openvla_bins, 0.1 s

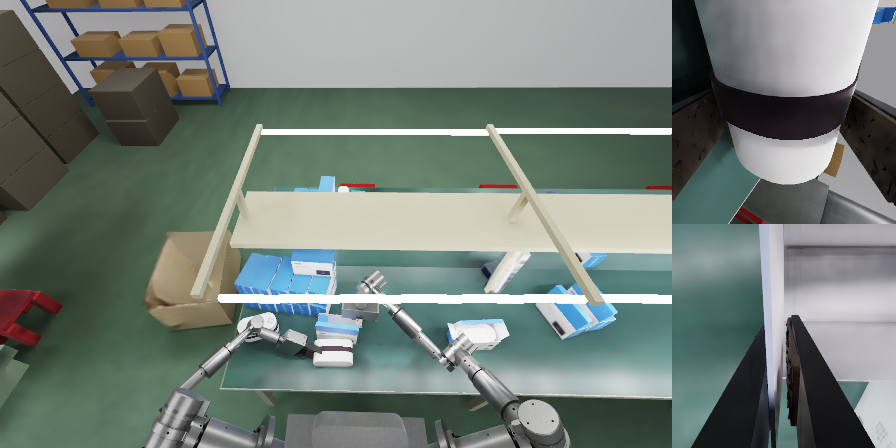R 98 436 1289, -1 66 75, -99 -9 7, 3. L -87 560 1261, 88 43 21, 45 -59 -67, 67. Camera 1364, -1 -66 -75

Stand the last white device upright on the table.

128 128 128 128 128 128 0 128 128 128 128 128 128 204
